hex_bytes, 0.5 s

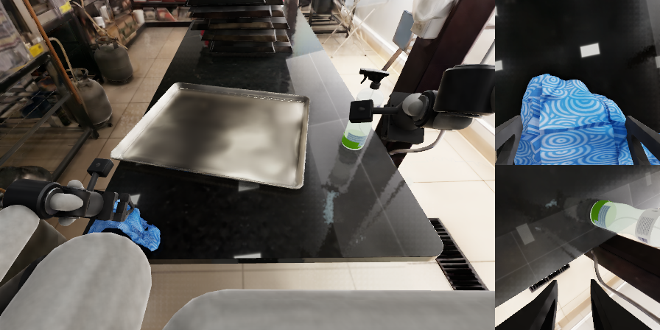R 327 351 459, 11 82 55, 17 -57 81, 27. L -354 543 383, 8 84 53, 99 -1 -13, 88. Base. Camera 608, 0 71 70, 100 0 0

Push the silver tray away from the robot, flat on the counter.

800800800800800800AF37A782A85D84586C7EC002800800800
